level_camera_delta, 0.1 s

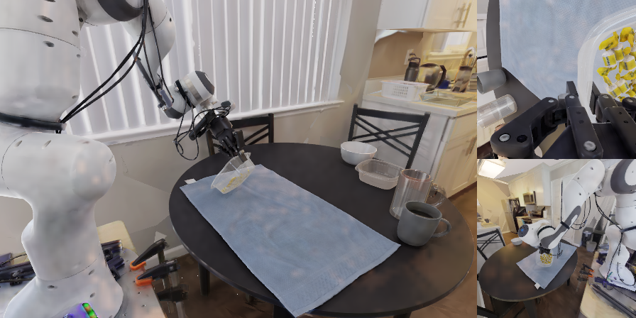R 12 367 823, 54 73 -42, -53 68 50, 17. Camera 528, 0 40 91, 100 0 0

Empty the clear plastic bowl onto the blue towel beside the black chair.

R479483538478499467484
